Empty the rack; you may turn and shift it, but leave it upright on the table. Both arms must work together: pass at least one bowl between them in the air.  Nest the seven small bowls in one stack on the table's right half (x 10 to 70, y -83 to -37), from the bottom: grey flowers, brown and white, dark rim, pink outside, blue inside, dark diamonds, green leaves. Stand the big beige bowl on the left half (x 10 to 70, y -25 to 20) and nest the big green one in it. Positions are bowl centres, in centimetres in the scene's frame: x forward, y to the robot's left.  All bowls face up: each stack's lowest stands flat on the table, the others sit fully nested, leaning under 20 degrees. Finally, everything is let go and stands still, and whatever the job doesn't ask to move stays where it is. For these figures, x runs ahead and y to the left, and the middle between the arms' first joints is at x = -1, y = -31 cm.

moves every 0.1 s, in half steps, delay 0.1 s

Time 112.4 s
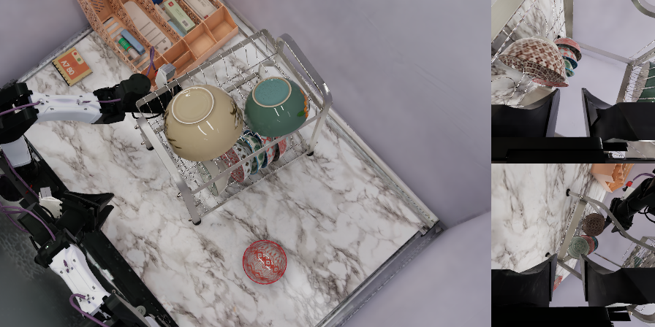C576 R410860312533560573518420557038 L469859368594534508531408526040

L500506496
L501504497
L501504497
L501504497
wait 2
L503510498500502500509
L506516499500502500509
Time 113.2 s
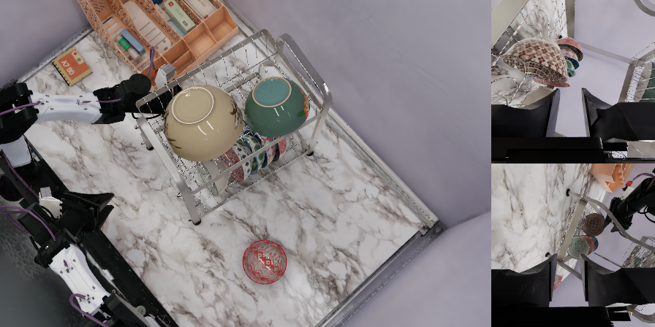C576 R410860312533560573518420557038 L469859368594534508532408525041

L508524498500502500506
L511530498
L511528498
L512522497
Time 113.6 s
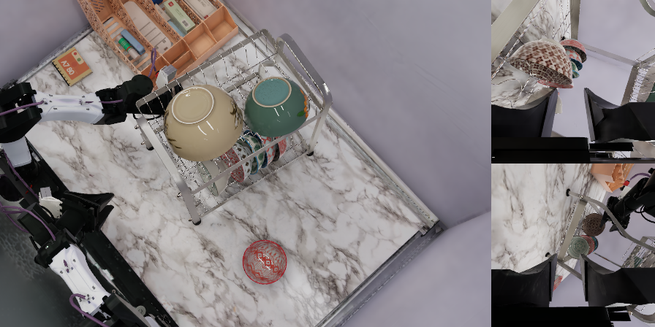C576 R410860312533560573518420557038 L470863368593536507533409525049

L511510498
L509502499
L513498502
L517498502
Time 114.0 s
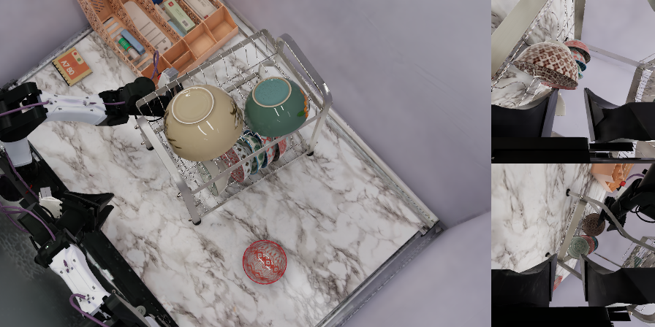C576 R410860312533560573518420557038 L470865368593537507534409525049

L522500501
L527498503
L531488505501500495500
L535480508502500492500
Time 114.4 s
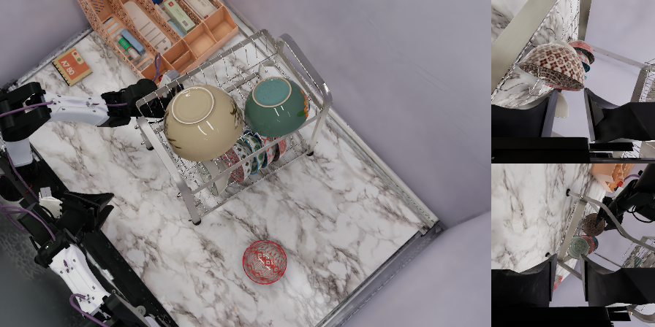C576 R410860312533560573518420557038 L471868367592538506536410526049

L536476507501500490500
L535480505500500493500
L535484505500500493500
L535482505500500493500
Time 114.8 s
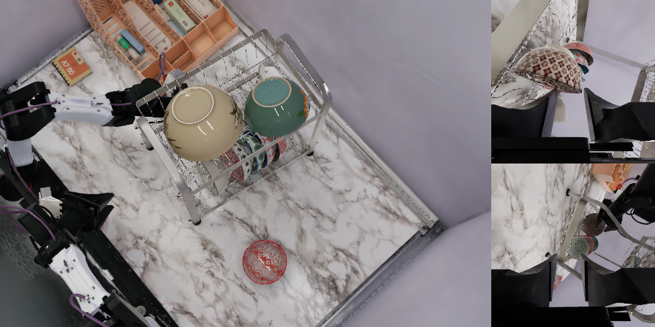C576 R410860312533560573518420557038 L474868368593537506535410525049

L534484506
L534486506
L528486504
L523486503
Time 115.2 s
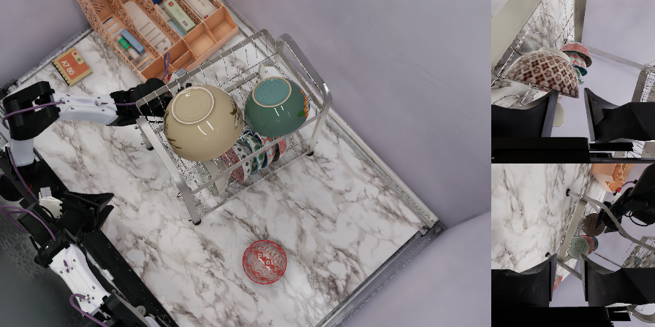C576 R410860312533560573518420557038 L477868368593536506534409525049

L516486504
L515486505
L515486505
L515486505
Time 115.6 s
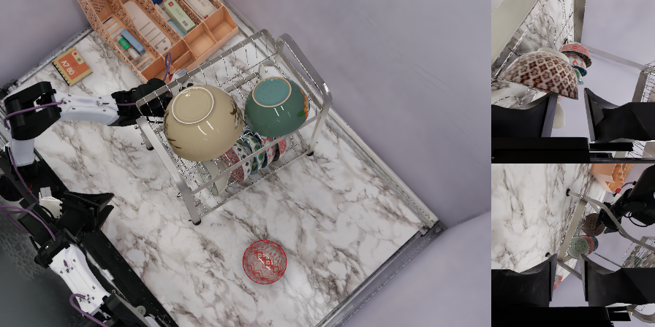C576 R410860312533560573518420557038 L478867368593536506534409524049

L514488504
L508494502
L503498501
hold
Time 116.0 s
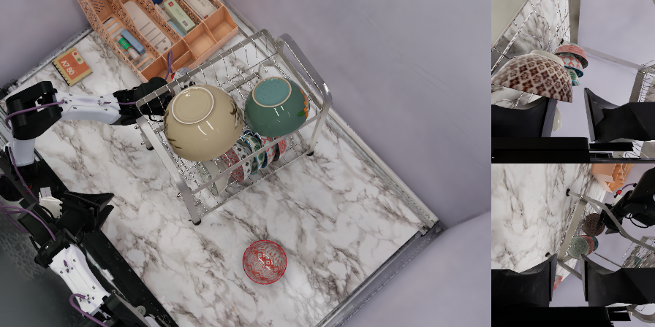C576 R410860312533560573518420557038 L479866368594535506532409524049

hold
hold
L500500500500500500460
L500498500500500500460
